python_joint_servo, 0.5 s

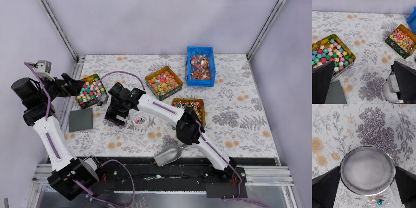R joints 59 141 135 -49 -16 -18, 265 216 94, 4 60 -80, 99 -12 -4, 86. L joints 36 63 64 -22 52 1, 318 377 323, 93 -29 -22, -23 -94 26, 98. Camera -157 3 960, 50 2 -87, 1 -100 -2
right.servo_j([1.031, 2.466, 2.349, -0.858, -0.277, -0.315])
right.gripper.move(0.086)
left.servo_j([0.625, 1.091, 1.125, -0.388, 0.913, 0.013])
left.gripper.move(0.098)

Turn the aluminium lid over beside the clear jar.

right.servo_j([0.814, 2.105, 1.697, -0.258, -0.715, 0.410])
right.gripper.move(0.074)
left.servo_j([0.490, 1.046, 0.878, -0.079, 1.078, -0.117])
